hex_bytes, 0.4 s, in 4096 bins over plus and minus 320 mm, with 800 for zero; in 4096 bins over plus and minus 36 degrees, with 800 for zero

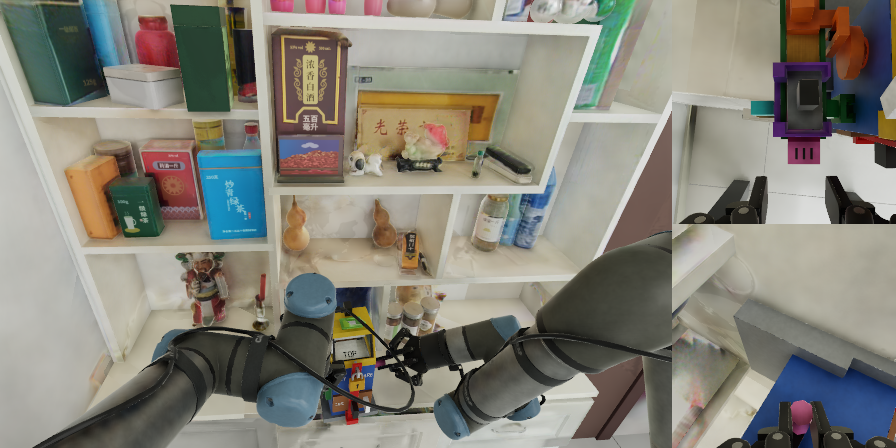R 139 725 592, -79 58 19, 17 50 -85, 16. L -32 653 456, -2 98 19, 98 -2 19, 42. Camera 817, 2 50 87, 100 -3 0

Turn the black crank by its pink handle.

8057EC80C800800800FFF80080080080080080084C
